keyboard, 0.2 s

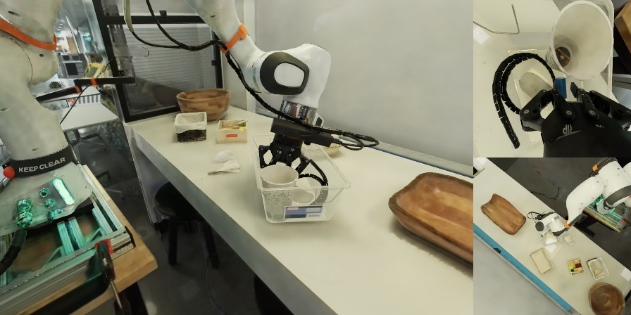R 86 357 550, -29 94 -16, -95 -27 16, 40. Camera 406, -2 45 89, 100 6 0

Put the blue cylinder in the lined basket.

> a1 f5 s1 x1
